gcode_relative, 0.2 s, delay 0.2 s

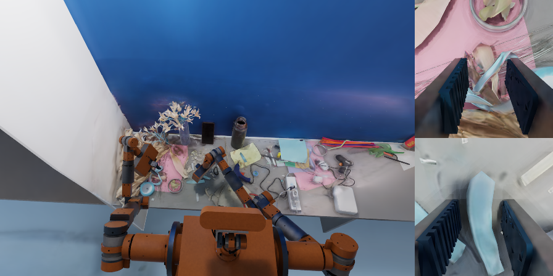R 465 114 17, 12 15 -98, 79 -61 0, 31. L 441 371 100, -12 -40 -91, -96 29 0, 29. Camera -91 47 1273, 55 3 -84, 5 -100 -1

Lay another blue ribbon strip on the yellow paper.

T1 G91 G1 X1.2 Y-0.1 Z-0.1 A-0.1 B-0.1 C-0.1 S30.0
T2 G91 G1 X0.0 Y0.0 Z0.0 A0.0 B0.0 C0.0 S28.6
